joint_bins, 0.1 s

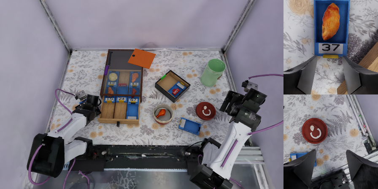R joints -36 44 53 -56 -7 -8, 175 -409 216, 63 -29 -72, -42 -91 0, 64. L joints -13 63 22 -20 -28 -39, 223 325 36, 53 38 -76, 57 -82 -1, 53. Camera -174 -3 966, 49 3 -87, 1 -100 -2

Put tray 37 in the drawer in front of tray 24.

128 128 128 128 128 128 188 128 128 128 128 128 128 157
